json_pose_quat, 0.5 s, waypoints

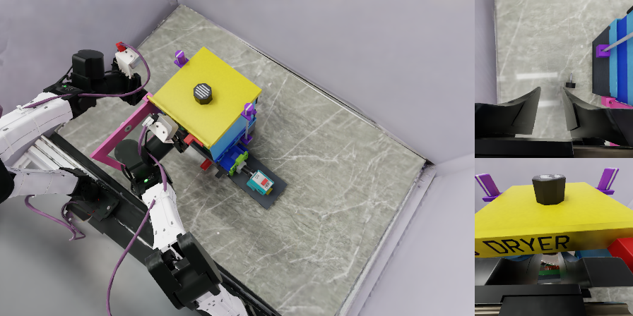R 354 116 209, 99 -13 0, -13 -99 -2, 34. L 369 360 123, 76 -8 -64, -10 -100 0, 50. Camera 201 -149 883, 20 15 -97, 58 -81 0
{"right": {"position": [0.354, 0.116, 0.209], "rotation": [0.041, 0.704, -0.052, 0.707], "gripper": 0.034}, "left": {"position": [0.369, 0.360, 0.123], "rotation": [0.021, 0.905, -0.045, 0.422], "gripper": 0.050}}

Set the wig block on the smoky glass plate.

{"right": {"position": [0.354, 0.116, 0.202], "rotation": [0.044, 0.705, -0.048, 0.706], "gripper": 0.021}, "left": {"rotation": [0.022, 0.906, -0.045, 0.421]}}
